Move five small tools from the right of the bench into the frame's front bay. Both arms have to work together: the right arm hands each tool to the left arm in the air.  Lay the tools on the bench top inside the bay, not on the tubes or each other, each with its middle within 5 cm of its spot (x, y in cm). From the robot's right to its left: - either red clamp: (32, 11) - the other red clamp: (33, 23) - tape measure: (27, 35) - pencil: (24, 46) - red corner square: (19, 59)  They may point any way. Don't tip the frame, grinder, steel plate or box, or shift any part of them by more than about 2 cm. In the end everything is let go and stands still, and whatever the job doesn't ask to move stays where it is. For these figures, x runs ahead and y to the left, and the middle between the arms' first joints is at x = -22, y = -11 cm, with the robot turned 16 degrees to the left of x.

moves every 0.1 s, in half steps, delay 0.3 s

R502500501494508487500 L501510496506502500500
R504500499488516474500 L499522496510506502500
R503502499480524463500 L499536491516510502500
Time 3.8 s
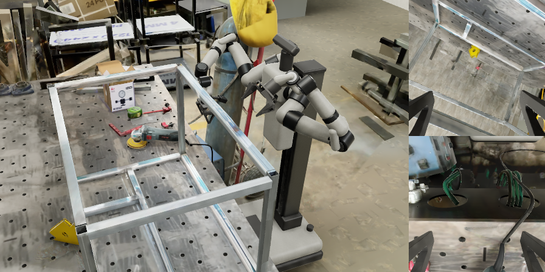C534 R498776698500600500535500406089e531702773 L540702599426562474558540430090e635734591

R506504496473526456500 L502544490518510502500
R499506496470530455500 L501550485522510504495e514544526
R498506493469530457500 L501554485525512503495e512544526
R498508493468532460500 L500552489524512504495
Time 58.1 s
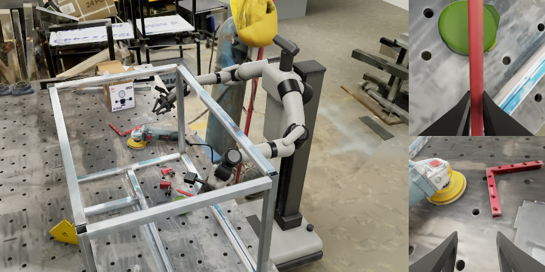C534 R426782718431551448443508582040e540747770 L492782545465590525531486594012e582721579

R455520473 L487544465486486493490
R474526471 L487540484492492497490
R490516481 L488518491
R496504488 L493502495
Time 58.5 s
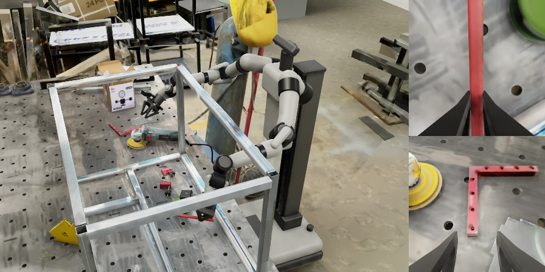C534 R413787716435559453441500581040e527742762 L492792532473596507515497599012e571724584

R499498496 L496492494
R499498496 L496492492
L498494493
L498494493
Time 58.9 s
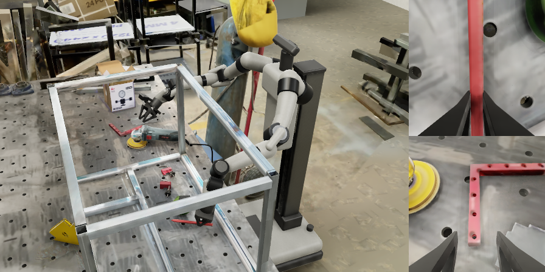C534 R411789714435559452441501581040e525743758 L490795533473596506515498599012e567725586

L500496494
L499496497
L499496497
hold
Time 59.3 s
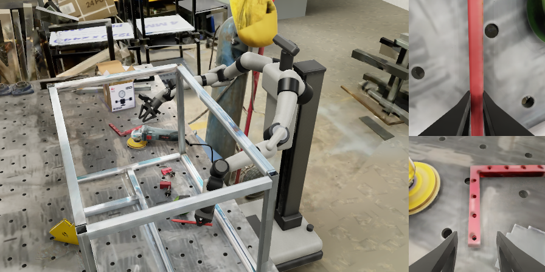C534 R411789714435559452440501580040e525743758 L491795532473596505514499599012e567725586

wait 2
R486518486499500504500 L498512499499500502490
R472536471500500506500 L499524497
R473546464 L498528499499502502490
R474538465 L502536505500502500490
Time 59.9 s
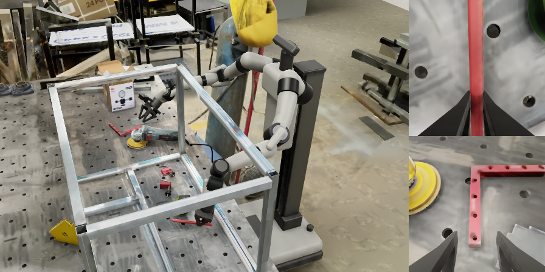C534 R410789714434558452440499580040e524744756 L490794531472596504514500599012e567725586

R477520477 L502528505
R481510482 L501522503499500502490
R490506488499500502460 L502514501499500502530
R496502494499500502460 L503512503502500501530
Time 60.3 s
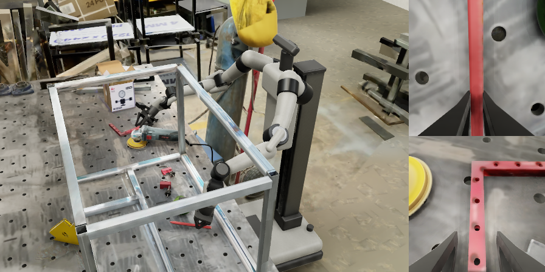C534 R405799709434558452440499580040e520746748 L489798531470595503515501599012e567727587

R498498499499500502475 L501506503503502499523
R499498502500500500484 L501504503501500498505
R499498502500500500484 L502506507
R500498500498502499484 L499502508
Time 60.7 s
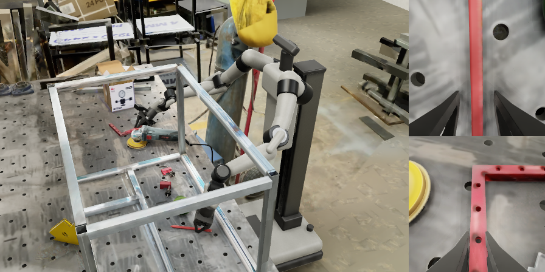C534 R404799707434557451440498580016e519746745 L490800530469595503515502599040e567728587

L504506506
L503504503
L502504501
hold
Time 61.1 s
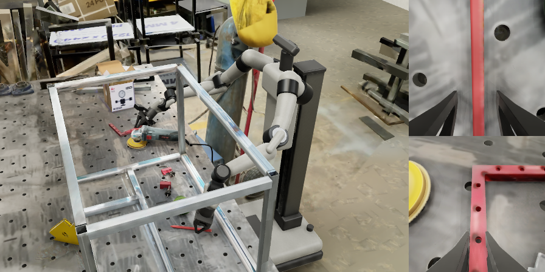C534 R404799707434557451440498580016e519746745 L489799530469595503515502599040e567728587

hold
hold
hold
R497478501 L504476501
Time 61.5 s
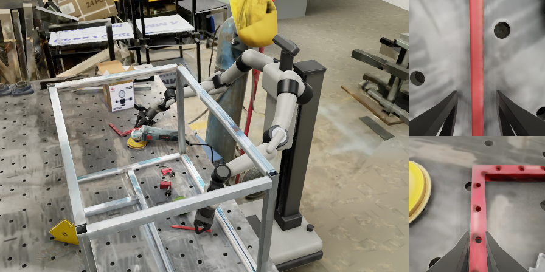C534 R404799707434557451440499580016e519746745 L490800530469595503514502599040e568728587

R497458501 L508452501
R501432503501498504490 L517420500504502501500
R504416506499496508490 L526400499504500501500
R519418507493492514490 L523402530518502504500
R536432507487488519490 L517416564533506508500
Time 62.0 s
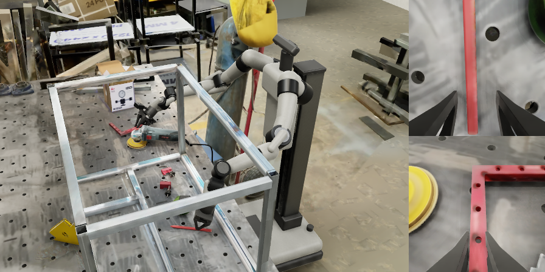C534 R405793705435556450439500579016e520745749 L491793533469595506516499599040e572725584

R552452504484482522490 L515440582542508509500
R560458499481480523490 L513450588543508509500e536502488
R564456494480478525490 L512460590544508508500e531512490
R565458490480476527490 L511464591544508508500
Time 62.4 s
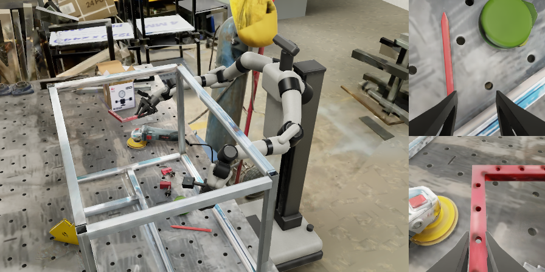C534 R411776705432542439433499574016e527745759 L493774545465590526521480596040e581719579

R568462489480476527490 L509468593546510508500
R569466485482476527490 L508466590546510508500
R571466479483474528490 L506466589548512509500
R571466479483474528490 L505464591547514511500
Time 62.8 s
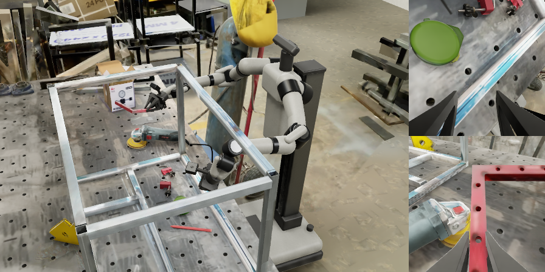C534 R423765703437518424423495563016e537749767 L494765564462573556530452582040e586721578

R570462477483474530490e535534498 L506466589547514511500
R572464473483474530490e531536492 L505466591548514509500
R573466469484474532490 L503466591550516510500e501524504
R574466467486476533490 L501464592549516512500e500524506
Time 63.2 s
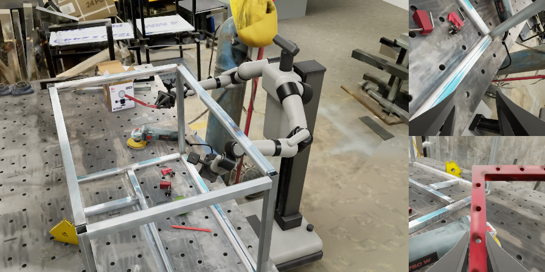C534 R437757699451497413414485549016e545754769 L495756583463547581542431559040e589725578

R574466465488476534490 L502462588546516513500
R577466458490474535490 L502464588546516513500
R578470456490474533490 L499462589548516513500
R577470453490474533490 L499458589548518513500
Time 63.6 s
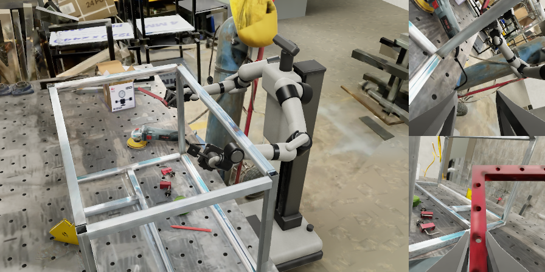C534 R452750692470478407412469536016e549759767 L495748602472513595552419526040e588732579

R577470452491474535490 L501456590548518513500
R576468449491476537490 L501454590548518513500
R577468447491476537490 L501456592548516513500e477556540
R577472445491476537490 L499458596545516512500e473556545
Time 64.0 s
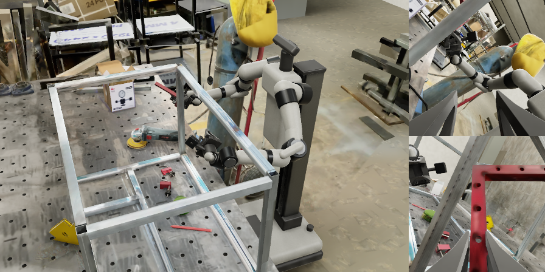C534 R467745683493468405416451522016e550763763 L495739620484477596561422491040e585743584

R569478446492478533490 L499460585535512509500
R562482446493480530490 L497460571529508508500
R542494454496486522490 L497470554517504506500
R527502461496492516490 L498478542509502503500
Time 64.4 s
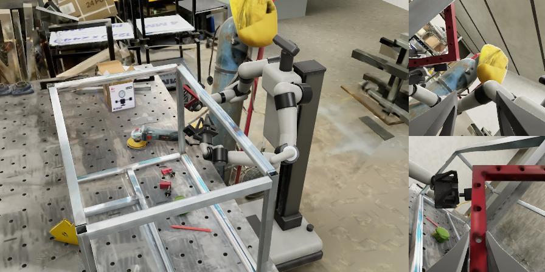C534 R483740672518464408427433512016e548767757 L496729638498447585564434461040e580753592

R509504480497496508490 L499488521
R505500493 L497500508
L497504503
L497504503
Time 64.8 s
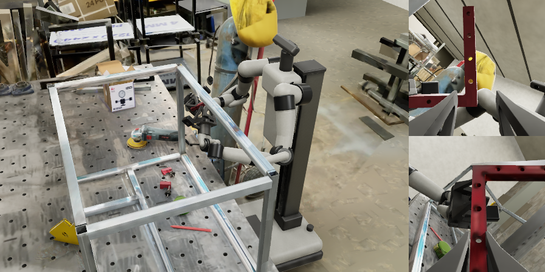C534 R489740664528465411434425508016e546769752 L496724646503440580565441453040e578758597

L497504503
L497504503
hold
hold
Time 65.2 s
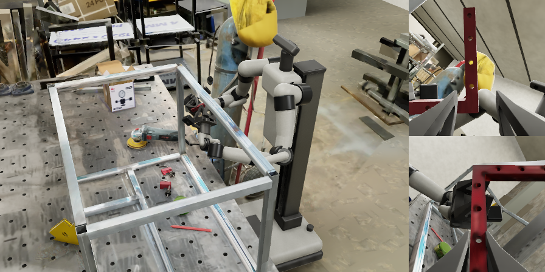C534 R489740664528465411434425508016e545769751 L496724646502440580565440453040e577758598

hold
hold
L498486516499502497500
L494472534
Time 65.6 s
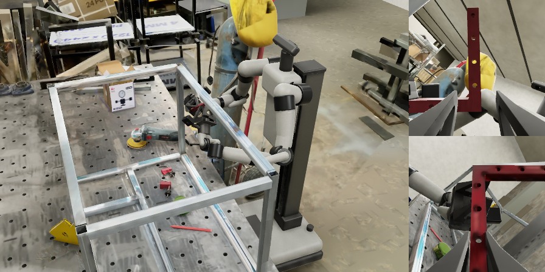C534 R489740664529465411435425509016e545769751 L496725646502440580565440454040e577759598

L499464544
L501462545
L501470537
L504476529
L502486513498502499460
